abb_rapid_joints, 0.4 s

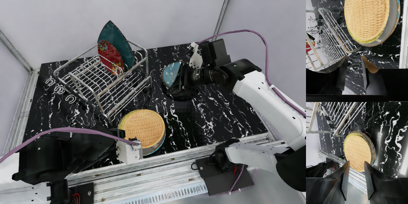R joints 13 63 59 -42 -27 32, 249 -151 219, 50 56 -66, 4 -77 -63, 28. L joints -80 53 48 -41 -23 38, 131 83 190, 50 -56 -66, -76 9 -65, 29. Camera -120 2 716, 56 -11 -82, -20 -98 0
T_ROB_R: MoveAbsJ [12.9,63.1,58.6,-42.2,-27.0,31.7], vmax, fine, tool0;
T_ROB_R: g_MoveTo 27.9;
T_ROB_L: MoveAbsJ [-80.0,53.0,47.8,-40.9,-23.1,37.8], vmax, fine, tool0;
T_ROB_L: g_MoveTo 29.0;

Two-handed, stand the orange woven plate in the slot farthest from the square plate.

T_ROB_R: MoveAbsJ [2.3,62.2,46.2,-40.1,-45.4,26.6], vmax, fine, tool0;
T_ROB_R: g_MoveTo 28.0;
T_ROB_L: MoveAbsJ [-85.7,56.6,47.3,-40.7,-20.5,45.1], vmax, fine, tool0;
T_ROB_L: g_MoveTo 28.3;
